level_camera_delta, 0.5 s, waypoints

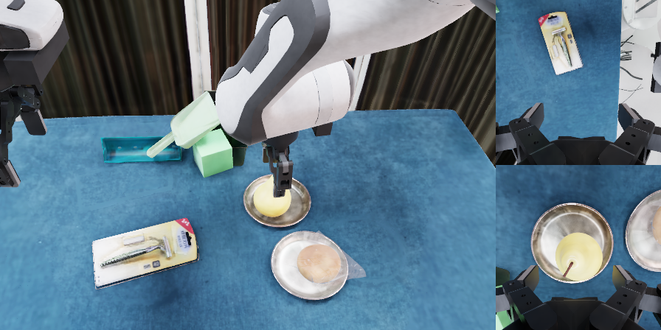R 60 576 532, 1 100 -1, 18 -1 -98, 85. L -266 356 360, -1 100 -2, 1 -2 -100, 85. Camera 669, 1 72 70, 100 -2 0

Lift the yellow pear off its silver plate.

R501554495500500500500
